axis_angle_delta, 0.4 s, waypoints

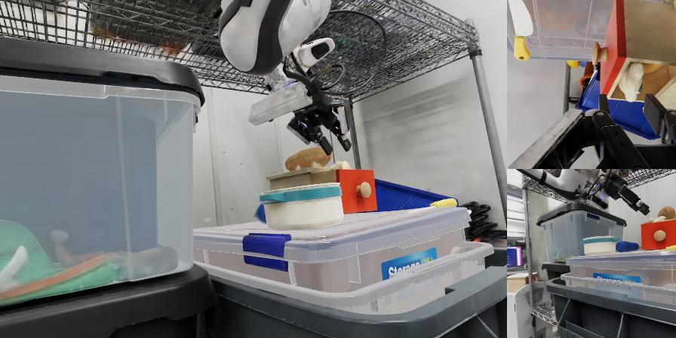R 718 -110 398, 15 -68 -72, 97 22 0, 40. Camera 267 334 291, 87 -47 13, -46 -88 -9

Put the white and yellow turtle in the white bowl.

position: 1.8 -1.1 -1.4; rotation: 0.97 0.17 -0.17 0.2; gripper: 4.0
